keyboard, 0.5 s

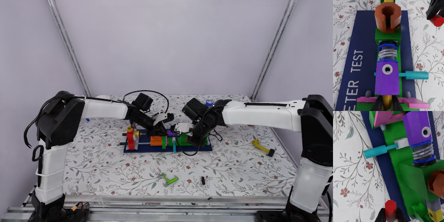R 101 558 455, -22 93 30, 26 -24 93, 10. L -16 578 521, 73 69 2, 1 1 -100, 9. Camera 660, -1 64 77, 100 2 0

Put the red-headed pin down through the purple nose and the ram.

R> a14 r25 w11 i5 e7 j12 x10 L> x9
